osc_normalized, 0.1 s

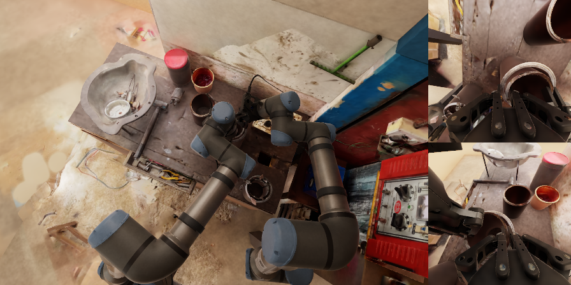R 665 -169 218, 19 57 -80, 94 -34 -3, 10. L 571 -132 208, -4 -13 -99, 94 -34 0, 20. Camera 291 -17 1248, 26 -4 -97, -15 -99 0

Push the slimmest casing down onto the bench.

[0.000, -0.001, 0.003, 0.003, -0.003, 0.000, 0.45, 0.000, 0.000, 0.000, 0.000, 0.000, 0.000, 1.00]
